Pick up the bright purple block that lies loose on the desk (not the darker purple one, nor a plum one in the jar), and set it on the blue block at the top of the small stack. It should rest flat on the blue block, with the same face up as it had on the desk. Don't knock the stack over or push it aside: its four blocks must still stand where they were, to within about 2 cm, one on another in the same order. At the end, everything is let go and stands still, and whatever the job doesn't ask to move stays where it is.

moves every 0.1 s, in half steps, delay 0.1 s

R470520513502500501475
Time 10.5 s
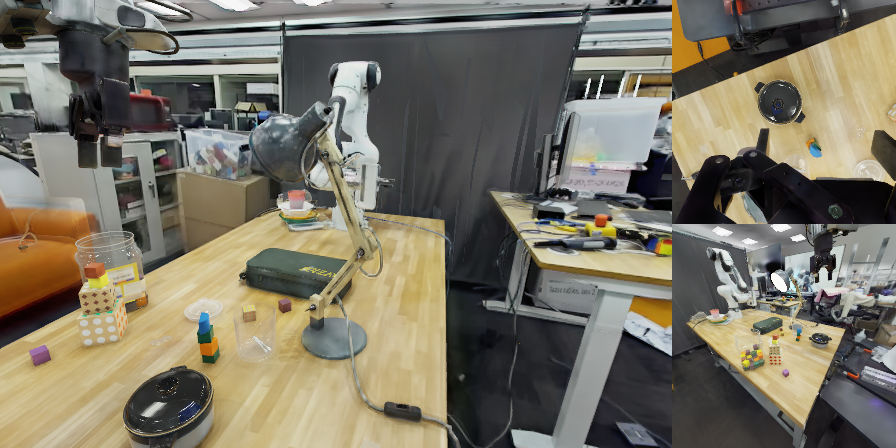C517 R419522364498598479422512562088e373430270

R441542524504500499475
R403572541507500498478
R379594551509502499488
R367610553511502499500
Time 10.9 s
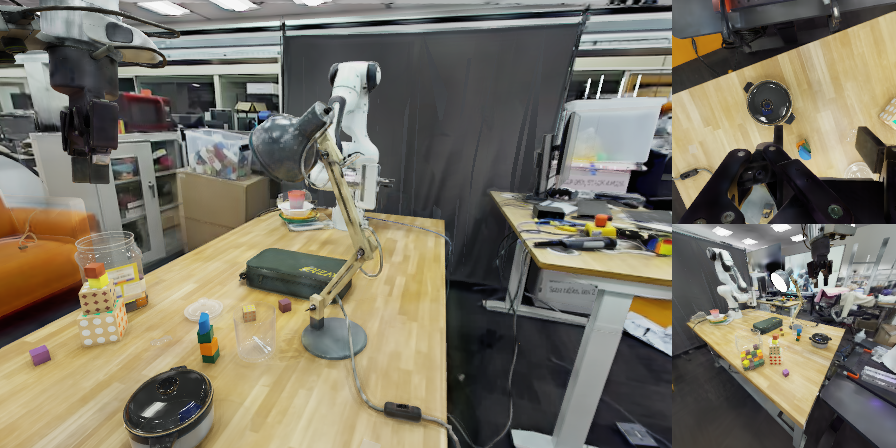C517 R409530369499598481421511560062e373430272

R368616552511504499500
R375620550511504499500
R377622550510504501500
R381626550510504501500
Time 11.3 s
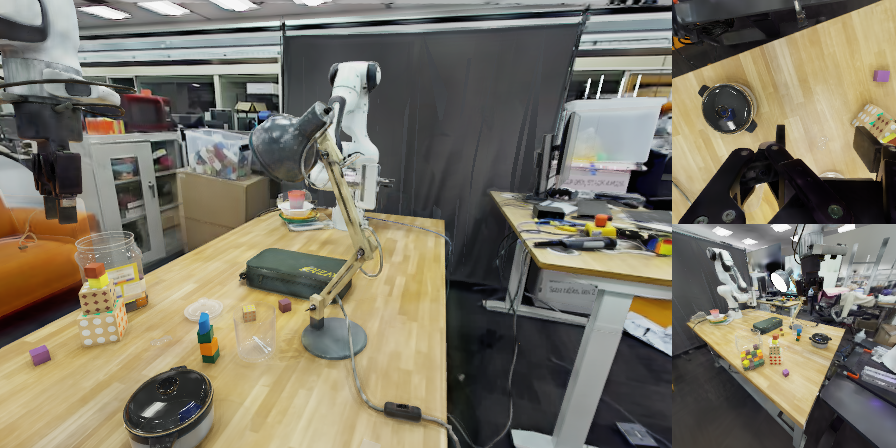C517 R389547376500599486420508560063e373430278

R383630550510504501500
R385636551510504501500
R389640551510504501500
R396646549508504501500
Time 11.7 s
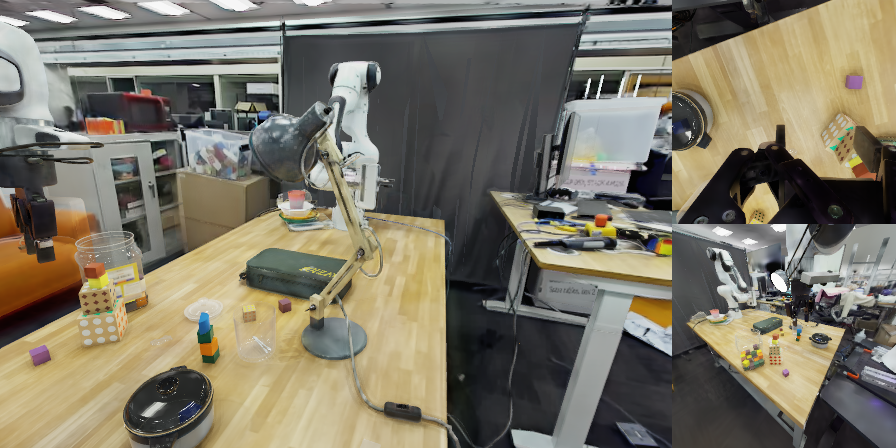C517 R372566383500600492421504561063e376432292

R403652547509502499500
R412662546508502501500
R418668546508502501500
R443650542506504502500
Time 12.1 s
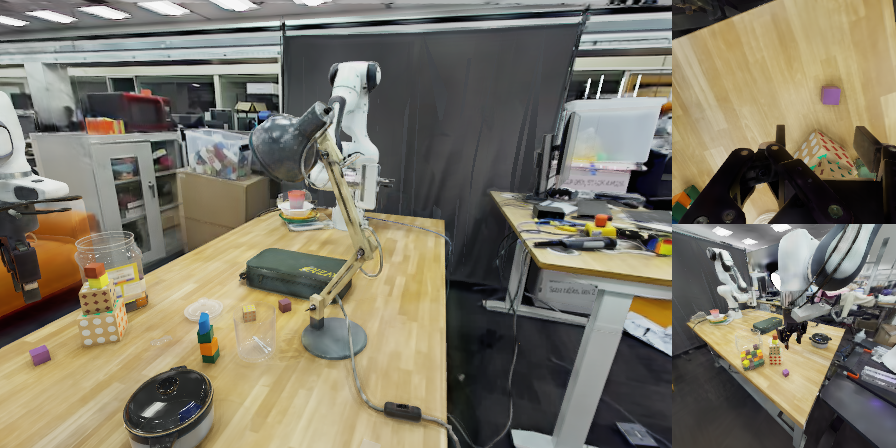C517 R358588387501600498420502560063e378438311

R464632536506504502500
R484586533
R496546528
R500514525
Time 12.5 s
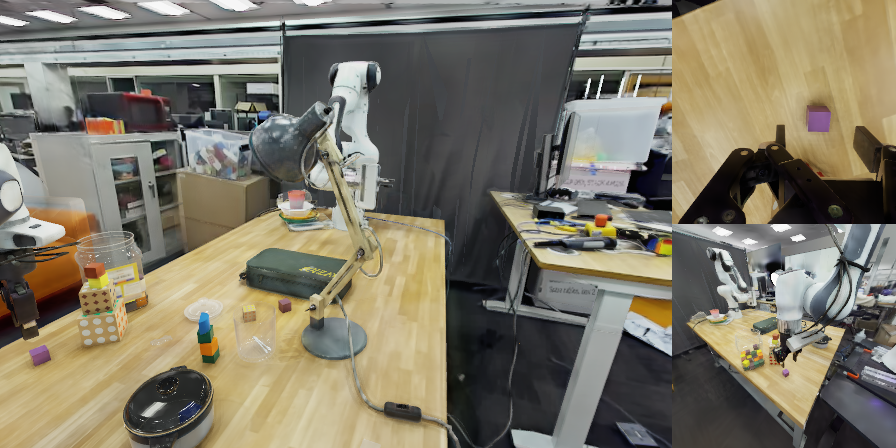C517 R353605389499600498421500561063e379447326

R502498524
R502494520
R503496516
R503498510
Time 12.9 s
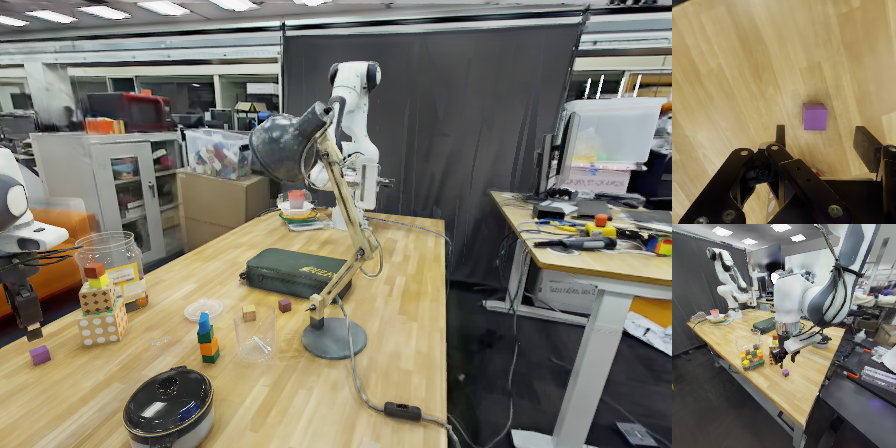C517 R353604391499600500421500561063e379448328

R502500505
hold
hold
hold
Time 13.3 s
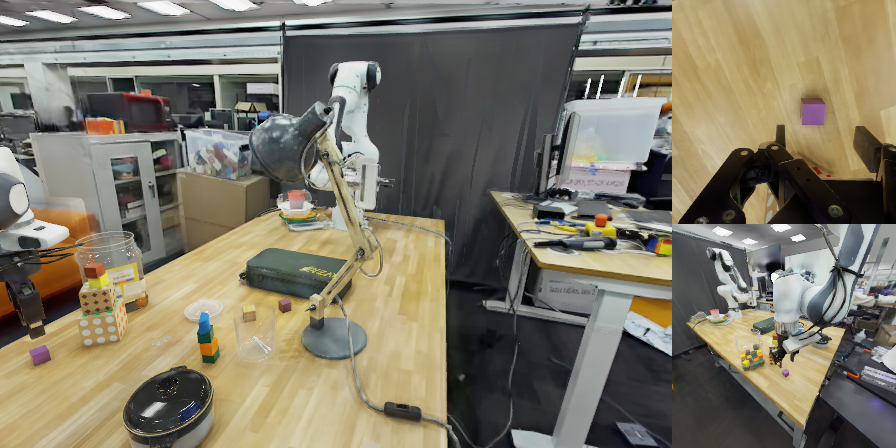C517 R354604392500600500421500562063e379448328

hold
R496526499
R494550500
R494564500
R493572502
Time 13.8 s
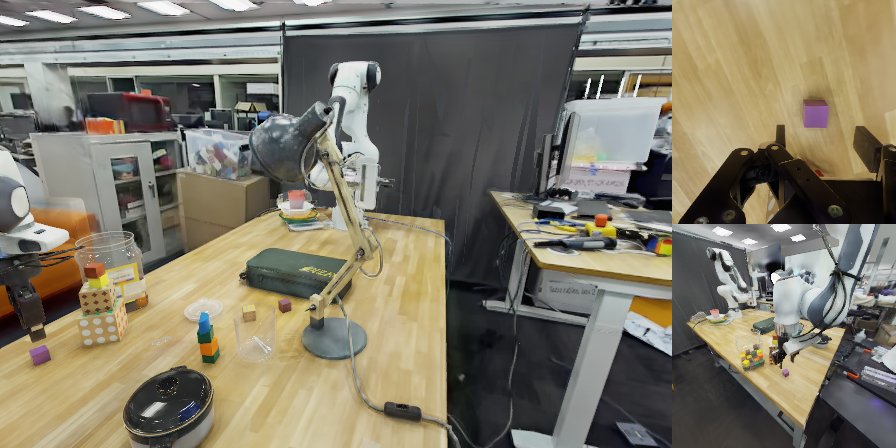C517 R354608391501600500421501562063e378450330

R494564504
R495554507
R495540509
R495530509
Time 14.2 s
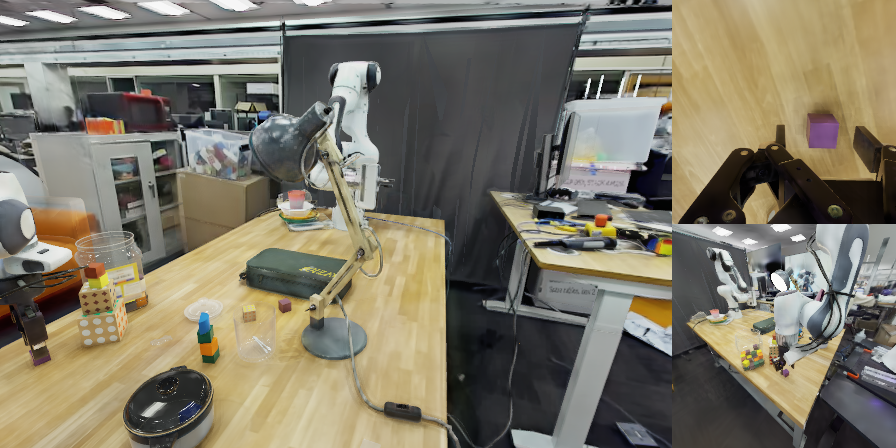C517 R354617391501600499421501562063e376455336

R495520507
R495514507
R496508505
R498504506
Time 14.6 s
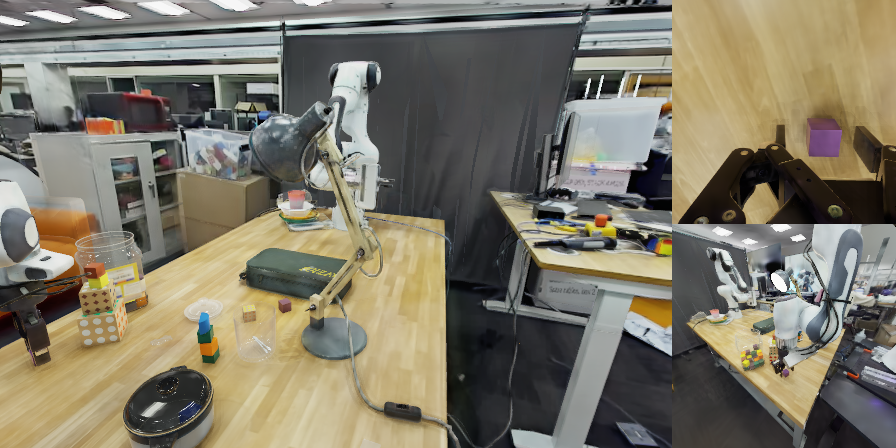C517 R353619391501600499421501562063e375458338

R499502504
R499500504
R497500503502500501460
R497500501500500500460
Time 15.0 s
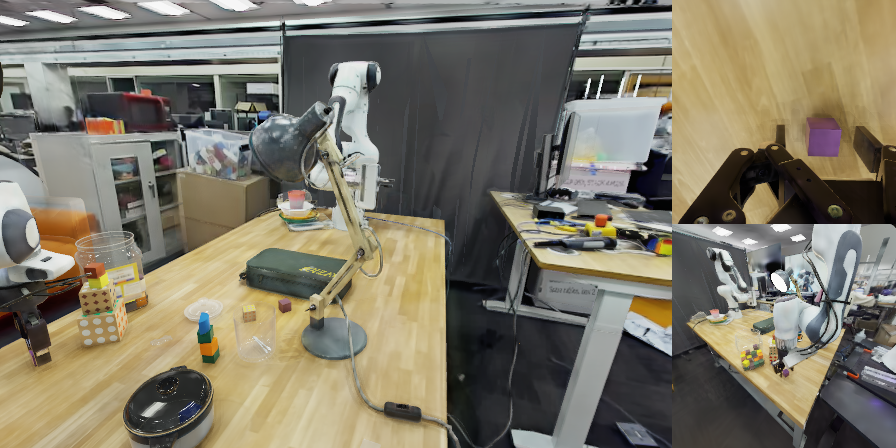C517 R353619391500600500421501562059e375458338

R497500501500500500460
R498500499500500500460
R500500500500500500460
R500500500500500500469
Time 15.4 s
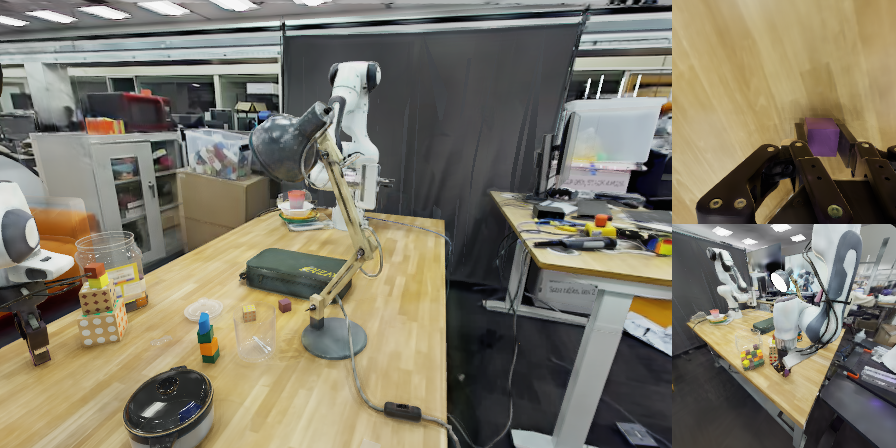C517 R353619392500600500421500562026e375458338

R500500500500500500475
R500500500500500500475
R500474500500500500475
R500450500
R501400498
R502354494
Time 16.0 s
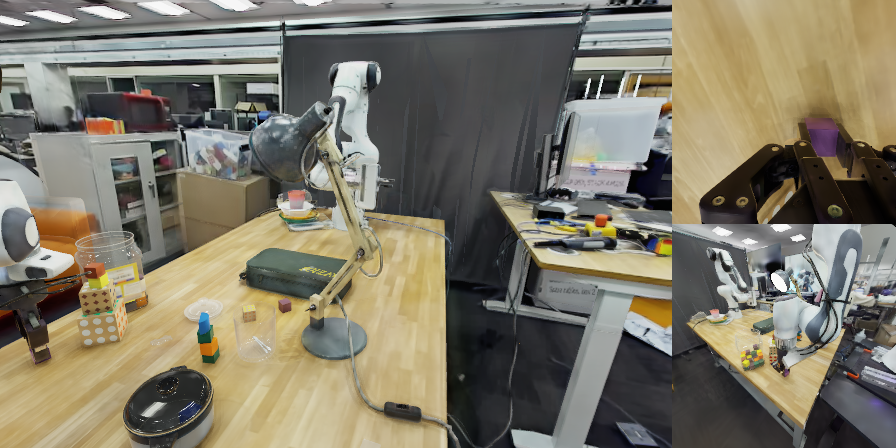C517 R352617393500600501421499561026e376455335

R515320486
R529304476
R562310467
R588326461496496499490
